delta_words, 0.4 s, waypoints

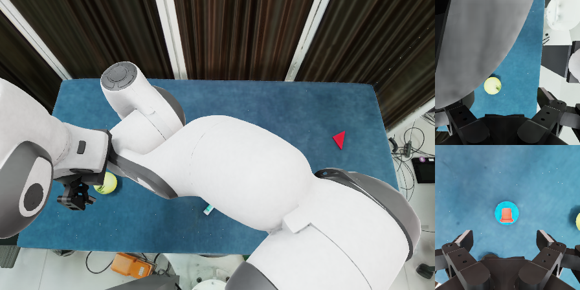R -185 760 313, -1 100 3, -81 1 -58, 85. L -263 581 149, 1 100 -1, -3 -1 -100, 85. Camera 897, 0 93 36, 100 0 0

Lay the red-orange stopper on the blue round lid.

R right 3 down 2 near 9 tipnear 2 tipright 1 open 1
